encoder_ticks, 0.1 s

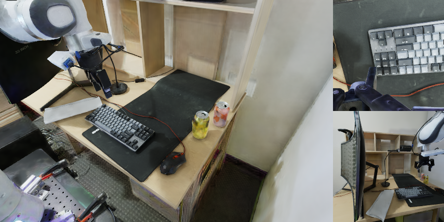R joints 0 -21 9 -150 -9 129 24, 404 23 256, 2 -18 -98, 21 96 -17, 88. Camera 89 -491 632, 62 46 -64, 58 -81 -1
2043,1814,2147,342,1943,3519,2319,88

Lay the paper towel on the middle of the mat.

2084,1830,2197,235,1992,3678,2427,88
